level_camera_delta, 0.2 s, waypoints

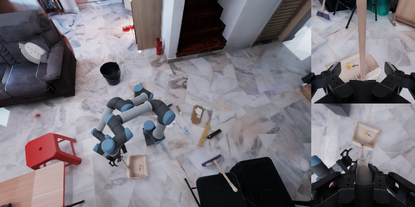R -278 1138 216, 1 100 0, 44 0 -90, 22. L -366 1583 236, 75 54 -38, -42 -4 -91, 85. Camera 1918, 0 86 51, 100 0 0

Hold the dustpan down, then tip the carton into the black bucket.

R500500500500500500478 L503502498500500500500
